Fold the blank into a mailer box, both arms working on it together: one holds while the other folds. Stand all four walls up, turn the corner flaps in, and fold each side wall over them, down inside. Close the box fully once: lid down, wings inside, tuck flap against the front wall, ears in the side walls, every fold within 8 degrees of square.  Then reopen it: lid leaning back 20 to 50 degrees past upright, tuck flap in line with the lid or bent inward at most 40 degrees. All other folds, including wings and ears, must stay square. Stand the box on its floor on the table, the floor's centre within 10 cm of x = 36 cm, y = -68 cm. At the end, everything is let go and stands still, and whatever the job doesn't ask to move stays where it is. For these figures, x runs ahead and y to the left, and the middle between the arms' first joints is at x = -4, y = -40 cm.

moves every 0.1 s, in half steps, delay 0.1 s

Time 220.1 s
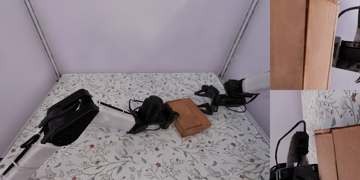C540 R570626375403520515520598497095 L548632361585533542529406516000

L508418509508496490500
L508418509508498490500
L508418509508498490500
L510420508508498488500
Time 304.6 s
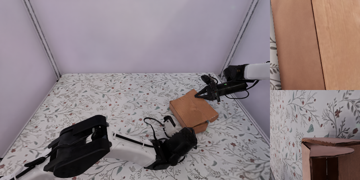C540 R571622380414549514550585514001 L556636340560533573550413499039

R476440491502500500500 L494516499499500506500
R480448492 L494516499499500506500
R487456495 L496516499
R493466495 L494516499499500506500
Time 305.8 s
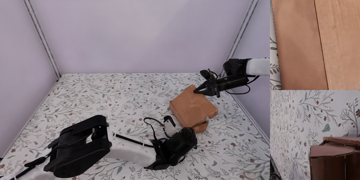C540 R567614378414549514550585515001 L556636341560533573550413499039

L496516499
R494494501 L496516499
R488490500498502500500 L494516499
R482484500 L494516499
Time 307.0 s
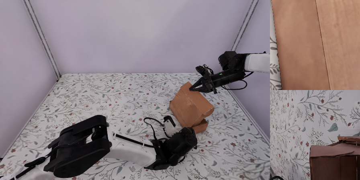C540 R560608377419557516559579517001 L556637341560533573550413499039

R480500494506506462500 L494516499
R480500494508506460500 L494516499
R481502496508506458500 L494516499
R483502495509506455500 L494516499
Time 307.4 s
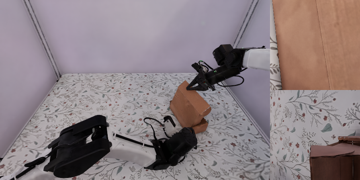C540 R556606375432571520573565521001 L556637341560533573550413499039

R485502495509506455500 L494516499
R485502495509506455500 L494516499
R485502495509506455500 L494516499
R485504495510506457500 L494516499
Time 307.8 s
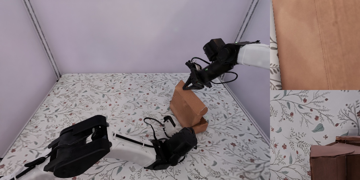C540 R551605374448582524585547524001 L556637341560533573550413499039

R485504495510506459500 L494516499
R487504495509506463500 L494516499
R489504496508504470500 L494516499
R492506500505504476500 L494516499
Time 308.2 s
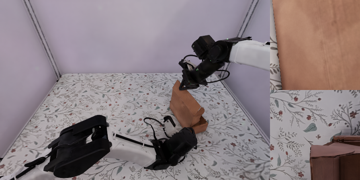C540 R547604372461588528591532526001 L556637341560533573550413499039

R496508503503504483500 L494516499
R495508503502504487500 L494516499
R489508504502502491500 L494516499
R481510506502500491500 L494516501
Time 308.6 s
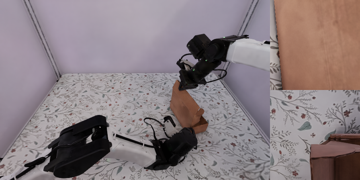C540 R547603371468590530593524527001 L556637340560533573550413499039

R479510506503500493500 L494514501
R483510508 L494514501
R486512513 L492516502
R489512515 L492516502
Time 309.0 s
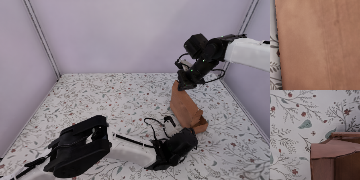C540 R545603370471591531594520528001 L556637340560533573550413499039

R491514514 L492514502
R489514515 L492514502
R489512515 L492516502
R491512514 L493514504
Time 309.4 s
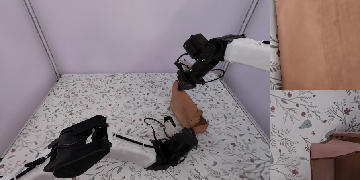C540 R545603370471591530594521527001 L556637340560533573550413499039

R495510513 L492514502
R498508513 L492514502
R500506510 L492514502
R500506508 L492514502
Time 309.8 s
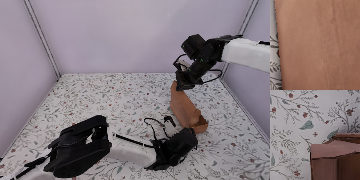C540 R544604370471591530594521526001 L556637340560533573550413499039

R501504506 L492514502
R501502506 L493516504
R501502504 L492514502
L492514502
R498504500503502487500 L492514502
R498506498507504472500 L493514504
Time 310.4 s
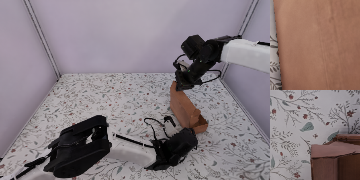C540 R544604371471591530594521527001 L556637340560533573550413499039

R491506496511504463500 L493514504
R484506491512504457500 L492514502
R486506493510506459500 L492514502
R493504493510508459500 L492514502
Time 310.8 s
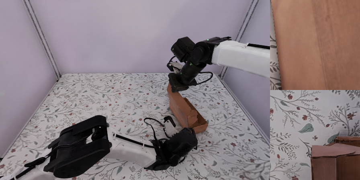C540 R538605370484592535596506529001 L556637340560533573550413499039

R497504496509508463500 L492516502
R499506496507508466500 L492514502
R501506496508508470500 L494514501
R503504495507508474500 L494514501
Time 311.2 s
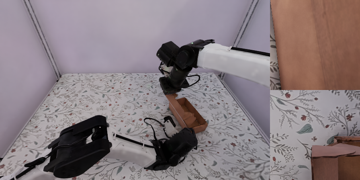C540 R533607369494592538595494529001 L556637340560534573550413499039

R509500496506506478500 L494514501
R514498499504506479500 L494512501
R514496499504506481500 L494512499
R512498498504506481500 L494512499
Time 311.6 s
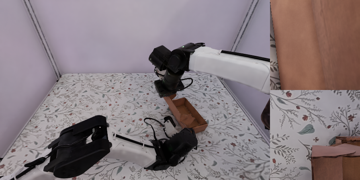C540 R530609369500592540595487529001 L556637340560534572550414499039

R509500496505506483500 L494512499
R507500494503504485500 L494512499
R511496496503504485500 L494512499
R516492499502504487500 L494512499
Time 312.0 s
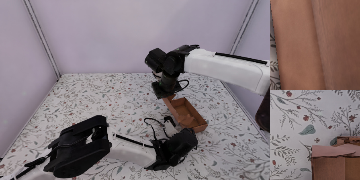C540 R529610368503591541594484529001 L556637340560534572550414499039

R518490498502504489500 L494512501
R520490498502504489500 L494512501
R518490498502504489500 L494512501
R520490498502504489500 L494512499
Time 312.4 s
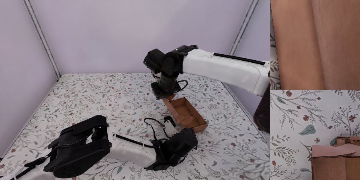C540 R529610368504591541594483529001 L556637340560534572550414499039

R518490498502504491500 L494512499
R516492497501504494500 L494512499
R511494496 L494512501
R509496494 L494512501
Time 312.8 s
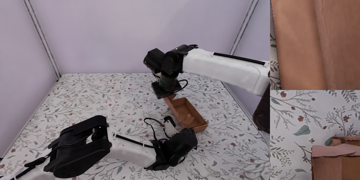C540 R530609369507590542594480528001 L556637340560534572550413499039

R505498495 L494512501
R503500493 L494512499
R501500494 L496512499
R501502494 L494512499
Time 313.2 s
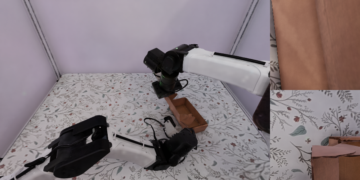C540 R531609369508590543594479527001 L556637340560534572550413498039

R501502494 L494512499
R501502494 L494512501
R501502494 L494512501
R501502494 L494512501
R501502494 L494512499
R501502494 L494512499
R501502494 L494512499
R501502494 L494512501
R501502494 L494512501
R501502494 L494512501
R501502496 L494512499
R499502496 L494512499
R501500496498498498540 L494512499
R504498497498498498540 L494512501
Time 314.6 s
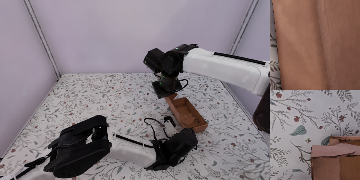C540 R531609368508590542594479526006 L556637340560534572550413498039

R504494499498498500540 L494514499
R502486508502498502513 L494514499
R500470510502498508509 L494502499497500507500
R498454511502496512500 L492488500497500507500
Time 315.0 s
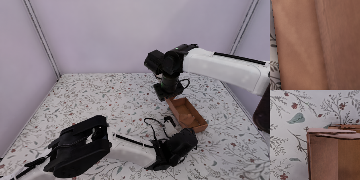C540 R533611365511592537594478528051 L556637340560534572550413498039

R497428515502496518500 L492476500499500506500
R500406520502496522500 L491462498
R506396529503496526500 L491460498
R510408529503494526500 L491458498
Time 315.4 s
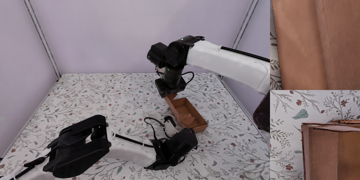C540 R533603365504594533595486528052 L556637340560535572552414499039

R512430526501494522500 L494456499500498498500
R506458519501492514500 L496456501
R505464524505494513500 L498458502
R504476528506494511500 L498458502
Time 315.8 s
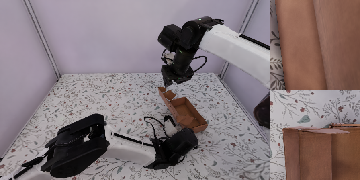C540 R535593366495595532596496528052 L555637339559537571554416499039

R507476533509496513500 L498456502501498496500
R508470539511498512500 L498458500501498496500
R506466540513498512500 L498456502501498494500
R504464538515496513500 L498458502501498494500
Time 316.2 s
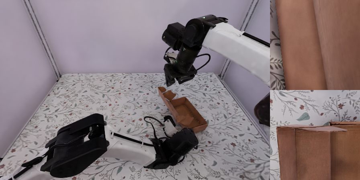C540 R538592367492595529596499527052 L555637339559538571554416499039

R501470536515496511500 L498456502501498494500
R503474536514496509500 L498458500501498494500
R501474535514496509500 L498458500503498493500
R498472531516496509500 L498456502503498493500
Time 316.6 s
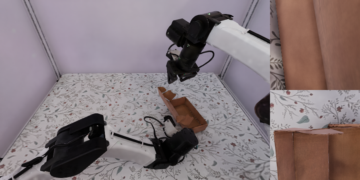C540 R539591368490595529596502527052 L555637339559538571554416499039

R494472530516496507500 L498456502503498493500
R493472528516496507500 L498456502503498493500
R493472528516496507500 L498458502503498493500
R493472528516496507500 L500458502503498493500
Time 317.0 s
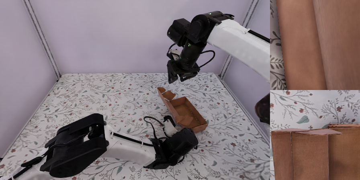C540 R540591369489595529596503527052 L555637339559538571554416499039

R493474528516498507500 L500458502503498493500
R493478524513498505500 L500458502503498493500
R495484517511498504500 L500456502503498493500
R498488509507500503500 L500458502503498493500
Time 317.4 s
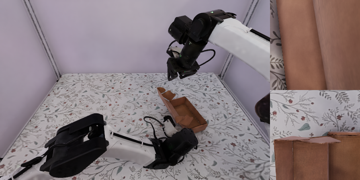C540 R539588371487594533596504528052 L555637339559538571554416499039

R501494504 L501458504503498493500
L500458502503498493500
R504502497 L500458502503498493500
R504502497 L500458502503498493500
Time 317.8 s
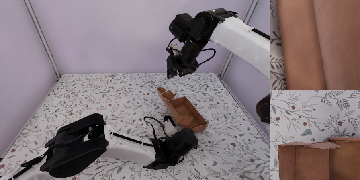C540 R538587373485592535596504529052 L555637339559538571554416499039

R504504497 L500458502503498493500
R502504498 L500458502503498493500
R502506498 L500458502503498493500
R502506498 L500458502503498493500
R502506498 L500458502503498493500
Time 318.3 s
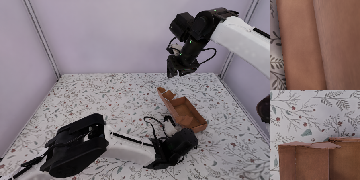C540 R538587372485592536596504529052 L555637339559538571554416499039

R502506500 L500458502503498493500
R502506500 L500456502503498493500
R502506498 L500458502503498493500
R502506498 L500456502503498493500
R502504500 L500458502503498493500
R500500500 L500458502503498493500
L500458502503498493500
L500458502503498493500
L500448502506498489500
L500440502511498483500
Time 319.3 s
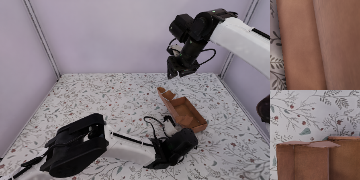C540 R539587372486593535596504528052 L555637339559538571554416499039

L498440500513498483500
L498440500515498483500
L498442502511496485500
L499444504508496488500
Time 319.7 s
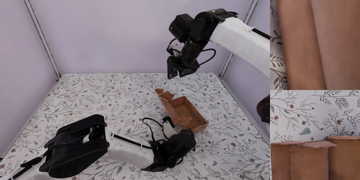C540 R539587372486593535596504528052 L554637338561534572552415496039

L501444506506496491500
L502444508506496491500
L502444508506496491500
L502444508506496491500
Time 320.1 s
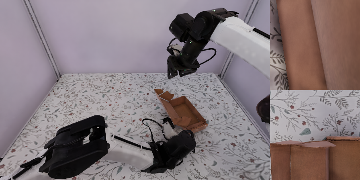C540 R539587372486593535596504528052 L554637337561534572552415496039

L502442508506496489500
L502442508506496489500
L502444508506496489500
L502446508506496489500
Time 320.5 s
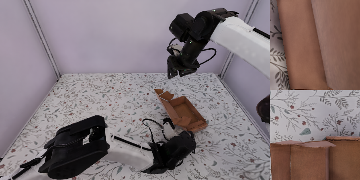C540 R539587372486593535596504528052 L554637337561534572553415496039

L504448509506496489500
L506450509503496487500
L511450506503498485500
L513450503503500485500
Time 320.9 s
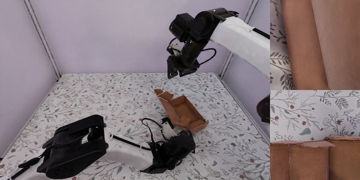C540 R539587372486593535596504528052 L553637337559535573555417496039

L513452503503500483500
L513458503503502485500
L513466503502500487500
L511480502502500489500
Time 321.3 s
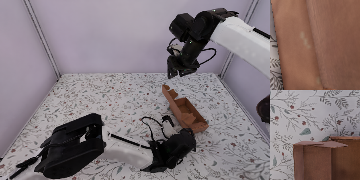C540 R539587372486593535596504528052 L554632338560532574552415495039

L507490503501500494500
L507492503
L504496501
L504500501
